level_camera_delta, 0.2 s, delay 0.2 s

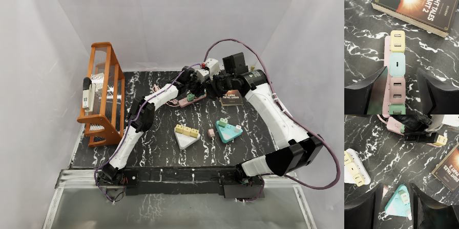R 166 577 457, -42 74 53, 71 -9 69, 42. L 159 750 618, 78 49 40, 48 -4 -88, 45. Camera 845, -2 86 51, 100 3 0

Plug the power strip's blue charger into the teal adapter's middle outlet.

R491486516511497504501 L510488505506503496501
